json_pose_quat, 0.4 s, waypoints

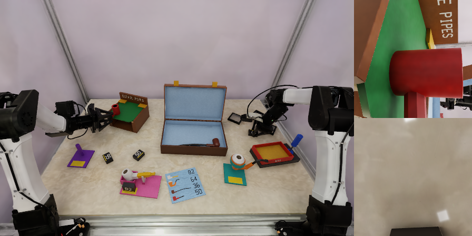R 447 -374 15, 9 33 -94, 97 -26 0, 30. L 463 336 99, 57 -78 -25, 3 -28 96, 41. Camera -172 28 638, 76 -1 -65, -1 -100 1
{"right": {"position": [0.447, -0.374, 0.015], "rotation": [0.106, -0.781, -0.600, -0.138], "gripper": 0.030}, "left": {"position": [0.463, 0.336, 0.099], "rotation": [0.566, 0.767, 0.193, 0.232], "gripper": 0.041}}

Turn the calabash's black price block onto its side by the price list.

{"right": {"position": [0.441, -0.372, 0.041], "rotation": [0.118, -0.786, -0.592, -0.132], "gripper": 0.000}, "left": {"position": [0.458, 0.350, 0.103], "rotation": [0.568, 0.767, 0.191, 0.229], "gripper": 0.042}}
